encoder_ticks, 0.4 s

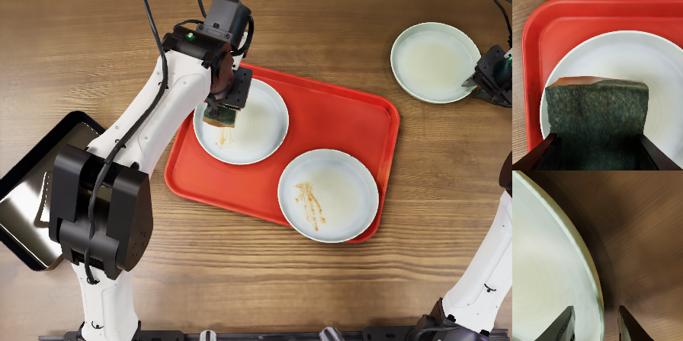R joints -24 143 121 -63 -18 18, 482 -405 22, 21 26 -94, -62 -71 -33, 27. L joints -23 119 99 -53 -2 -6, 436 76 107, 28 -8 -96, -27 -96 0, 43. Camera 29 31 901, 31 -1 -95, -2 -100 0
1775,3678,3427,1333,1843,2249,27,1788,3402,3173,1445,2022,1979,43

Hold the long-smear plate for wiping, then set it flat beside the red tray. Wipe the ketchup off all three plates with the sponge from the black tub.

1789,3644,3484,1247,1846,2251,28,1788,3402,3173,1445,2022,1979,33
